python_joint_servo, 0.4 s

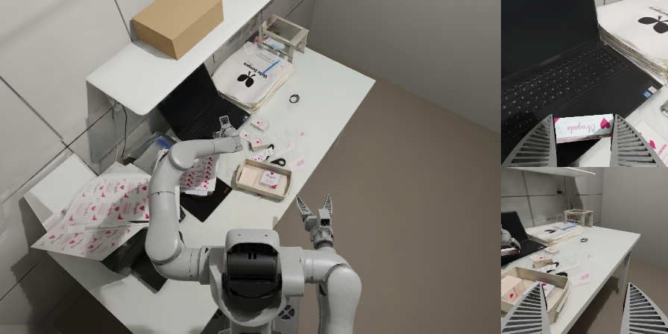R joints -128 6 7 -163 3 -17 9, 335 -250 204, 92 2 -38, 2 -100 -1, 119. L joints -40 13 134 -69 -154 -12 46, 746 157 64, 63 22 -75, 33 -95 -1, 85. Camera -138 2 1374, 46 1 -89, 2 -100 0
right.servo_j([-2.227, 0.109, 0.127, -2.837, 0.048, -0.300, 0.165])
right.gripper.move(0.119)
left.servo_j([-0.705, 0.235, 2.333, -1.203, -2.684, -0.203, 0.808])
left.gripper.move(0.085)

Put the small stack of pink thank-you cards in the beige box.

left.servo_j([-0.731, 0.247, 2.329, -1.231, -2.689, -0.206, 0.822])
left.gripper.move(0.064)
